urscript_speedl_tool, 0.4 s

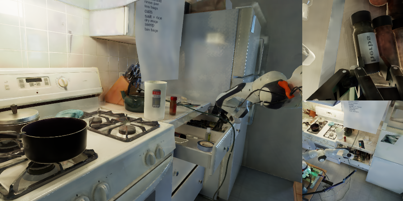R 459 454 1261, -36 85 38, 42 -22 88, 33. Camera 317, 1 20 98, 100 -5 0

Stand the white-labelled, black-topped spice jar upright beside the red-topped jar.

speedl(in_tool([-0.039, 0.007, -0.018, -0.05, -0.15, 0.04]), a=5)
rq_move(161)
